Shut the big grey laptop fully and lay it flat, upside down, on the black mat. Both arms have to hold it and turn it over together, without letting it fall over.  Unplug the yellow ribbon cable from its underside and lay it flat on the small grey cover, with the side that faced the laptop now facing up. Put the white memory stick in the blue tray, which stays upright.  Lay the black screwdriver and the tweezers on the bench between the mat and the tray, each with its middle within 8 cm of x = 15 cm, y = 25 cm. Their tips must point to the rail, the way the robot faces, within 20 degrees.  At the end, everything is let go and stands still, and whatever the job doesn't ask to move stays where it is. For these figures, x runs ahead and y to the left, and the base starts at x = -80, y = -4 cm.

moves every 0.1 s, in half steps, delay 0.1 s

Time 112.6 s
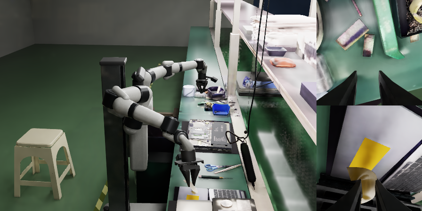C520 R531691538510594468596499526018e452619592 L579690831503600492463494407029e511634775

hold
R500512500 L500512498502504500500
R502522498 L502524496504508500500
R504534500 L504540492508514498500
R508536500498500500500 L498550496508516498500
R510528504 L490538502504510500500
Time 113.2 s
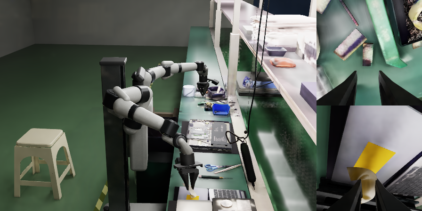C520 R530696537508594467597500525018e453619592 L582696829505600496453499412029e509635776

R510522506 L492530504
R510520504 L498530502502502500500
R508524506 L498534498
R508516506 L496524498
